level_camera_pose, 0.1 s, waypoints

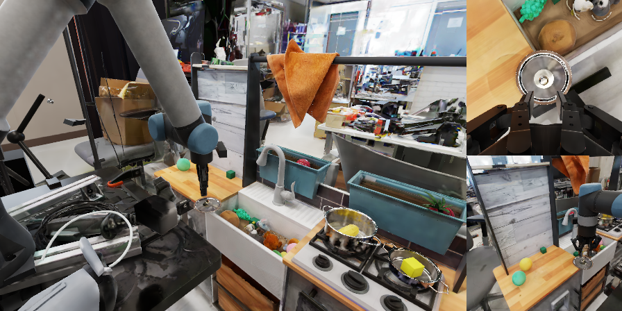R -106 430 735, 0 100 0, 22 0 -98, 30. Camera 504, 0 38 92, 100 0 0
R474608434500600500522500402030

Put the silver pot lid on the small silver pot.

R476616435500600500522500402030
